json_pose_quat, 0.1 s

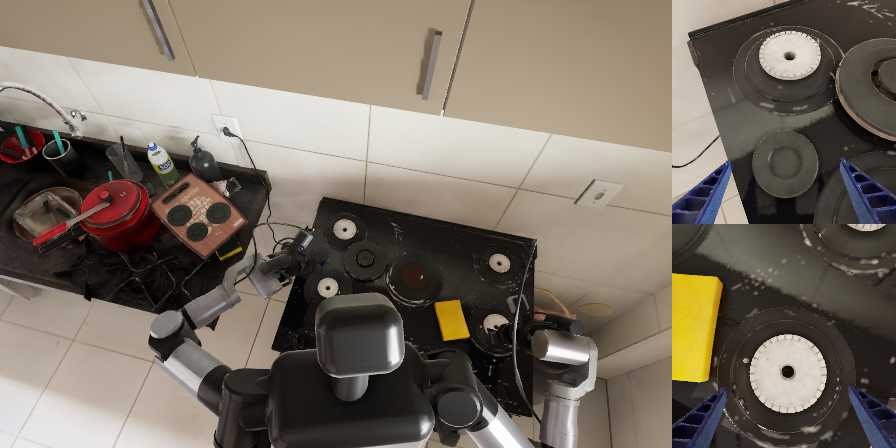R 179 -483 59, 52 7 -85, 13 -99 0, 95. L 491 53 41, 55 -55 -63, -71 -71 0, 87. Camera -141 22 1251, 52 -4 -85, -10 -99 -2
{"right": {"position": [0.179, -0.483, 0.059], "rotation": [0.016, -0.960, -0.063, -0.274], "gripper": 0.095}, "left": {"position": [0.491, 0.053, 0.041], "rotation": [0.165, 0.833, -0.347, 0.398], "gripper": 0.087}}

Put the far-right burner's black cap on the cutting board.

{"right": {"gripper": 0.096}, "left": {"position": [0.492, 0.052, 0.033], "rotation": [0.166, 0.834, -0.346, 0.397], "gripper": 0.086}}
